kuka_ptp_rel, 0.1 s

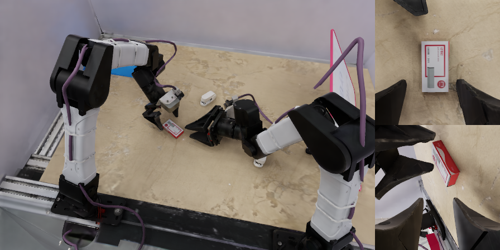R joints 38 115 44 45 -30 76, 282 60 50, 30 87 -39, -15 -37 -92, 39. L joints -12 122 86 -72 41 117, 313 146 34, -38 -60 -71, -84 54 0, 67. Camera -123 1 711, 54 10 -84, 18 -98 0

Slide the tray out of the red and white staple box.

R: GRIP(37.9)
L: PTP_REL {A1 0.07, A2 0.00, A3 -0.19, A4 0.03, A5 0.01, A6 0.10}
L: GRIP(60.8)
